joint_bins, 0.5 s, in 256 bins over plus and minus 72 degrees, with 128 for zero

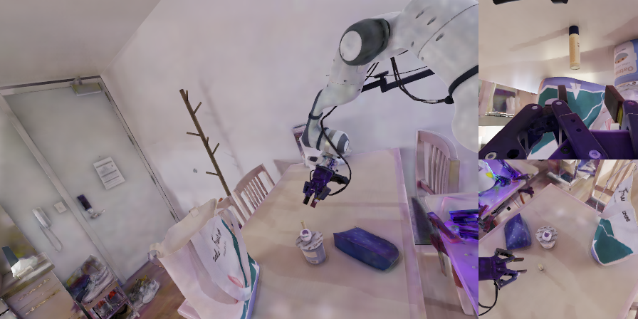R joints -52 36 12 -115 60 124 -143, 526 -229 122, 47 64 -60, -80 60 0, 44. Camera 224 536 613, 57 -79 -23, -79 -47 -39

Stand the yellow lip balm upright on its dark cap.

done
